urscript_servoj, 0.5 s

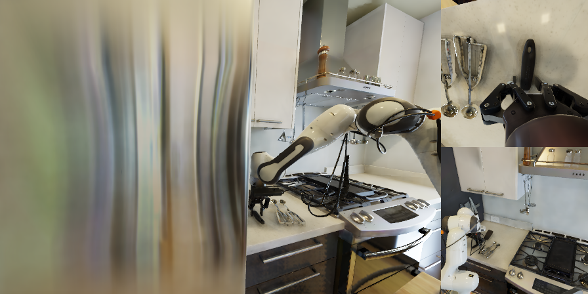R joints 16 23 10 -113 -7 137 43, 553 265 12, 1 0 -100, 22 98 0, 53. Camera -61 706 444, 94 -34 -9, -33 -94 2
servoj([0.2852, 0.3988, 0.1712, -1.9788, -0.1213, 2.3962, 0.7441])
rq_move(102)

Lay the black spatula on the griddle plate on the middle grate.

servoj([0.2852, 0.3988, 0.1724, -1.9779, -0.1213, 2.3947, 0.7441])
rq_move(255)
